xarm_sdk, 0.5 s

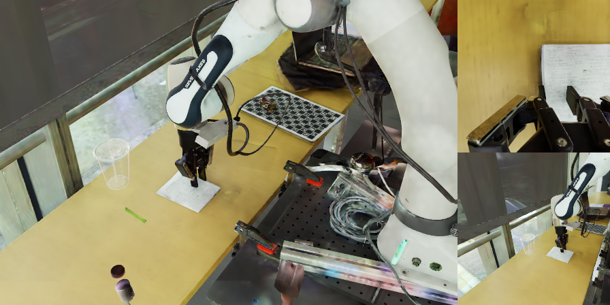R 574 2 18, -19 9 -98, 2 100 9, 34. Camera -76 817 936, 44 -65 -62, -83 -56 0
arm.set_servo_cartesian([574.2, 2.4, 18.1, 174.6, -11.2, -179.9])
arm.set_gripper_position(334)

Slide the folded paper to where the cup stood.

arm.set_servo_cartesian([595.1, 60.8, 9.7, 174.2, -10.7, -179.9])
arm.set_gripper_position(328)
